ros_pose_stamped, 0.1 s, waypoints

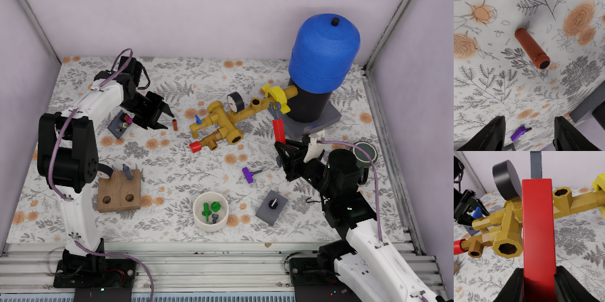R 270 -170 225, 80 56 -23, 49 -82 -29, 18. L 425 144 101, 12 -56 -82, 77 -47 43, 36. Camera -161 4 956, 49 -4 -87, -1 -100 4
right_pose: {position: {x: 0.2704, y: -0.1705, z: 0.2252}, orientation: {x: -0.774, y: -0.119, z: -0.558, w: 0.275}}
right_gripper: {position: 0.0180}
left_pose: {position: {x: 0.4250, y: 0.1435, z: 0.1006}, orientation: {x: 0.854, y: 0.427, z: -0.073, w: 0.289}}
left_gripper: {position: 0.0362}

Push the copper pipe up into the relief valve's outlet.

right_pose: {position: {x: 0.2704, y: -0.1704, z: 0.2253}, orientation: {x: -0.774, y: -0.118, z: -0.558, w: 0.274}}
right_gripper: {position: 0.0000}
left_pose: {position: {x: 0.4308, y: 0.1514, z: 0.0906}, orientation: {x: 0.770, y: 0.579, z: -0.170, w: 0.205}}
left_gripper: {position: 0.0356}
